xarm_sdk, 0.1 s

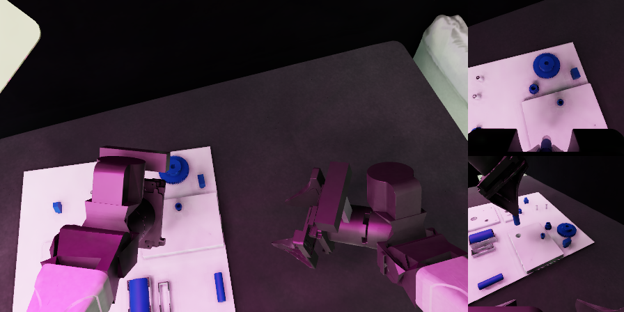R 335 -159 108, 56 72 -42, 79 -61 0, 73. L 403 58 107, 52 -24 -82, -42 -91 0, 13. Camera 158 -2 769, 44 -15 -89, -32 -95 1
right.set_servo_cartesian([335.0, -158.7, 107.9, 179.4, -65.4, 52.9])
right.set_gripper_position(843)
left.set_servo_cartesian([402.6, 57.9, 107.3, 179.8, -35.3, -24.6])
left.set_gripper_position(155)

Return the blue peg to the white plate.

right.set_servo_cartesian([334.9, -158.8, 108.0, 179.4, -65.4, 52.8])
right.set_gripper_position(850)
left.set_servo_cartesian([400.0, 56.3, 90.5, 180.0, -31.7, -26.0])
left.set_gripper_position(0)
